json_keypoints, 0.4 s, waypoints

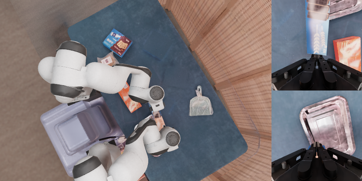R 379 -232 105, 0 0 -100, -100 6 0, 1. L 392 -6 102, -1 0 -100, -100 5 1, 1. Camera 272 -45 1383, 4 9 -99, 92 -39 0
{"right": {"points": [379.0, -231.2, 225.1, 389.4, -232.1, 105.1, 368.2, -231.0, 105.1]}, "left": {"points": [393.1, -6.0, 222.2, 381.4, -5.1, 102.3, 402.9, -6.1, 102.1]}}

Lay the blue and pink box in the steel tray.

{"right": {"points": [383.2, -281.7, 224.1, 393.6, -281.1, 104.1, 373.3, -282.9, 104.1]}, "left": {"points": [367.1, -67.8, 222.5, 356.8, -68.8, 102.6, 376.8, -67.0, 102.5]}}
